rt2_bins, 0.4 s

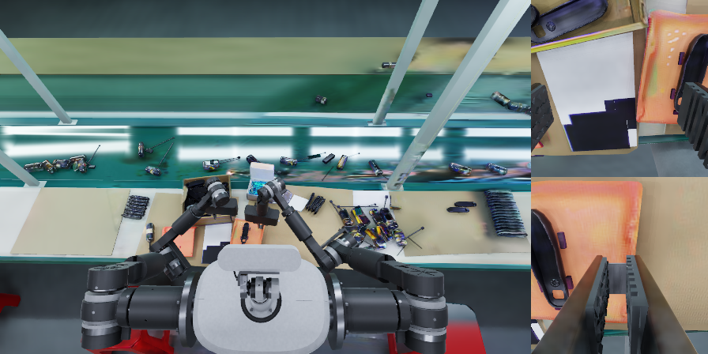R 429 27 86, 0 6 -100, -15 -99 -6, 10. L 449 195 135, 0 -1 -100, -8 -100 1, 70. Camera -135 -21 1343, 55 2 -83, 1 -100 -1

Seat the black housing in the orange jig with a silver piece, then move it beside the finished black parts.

0 125 172 121 125 128 129 248 136 193 132 129 127 141 32
